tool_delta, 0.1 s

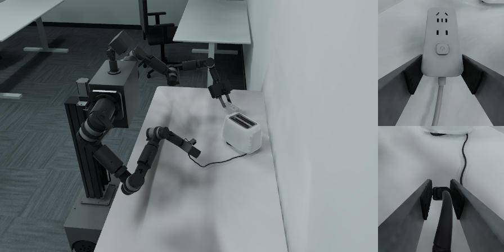R 38 1167 1453, 51 74 44, 65 0 -76, 25. L 260 1209 2031, 39 77 -51, -80 0 -61, 49. Camera 1262, 0 56 83, 100 0 0

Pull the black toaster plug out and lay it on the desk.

R500500500500500500475 L500500500500500500489
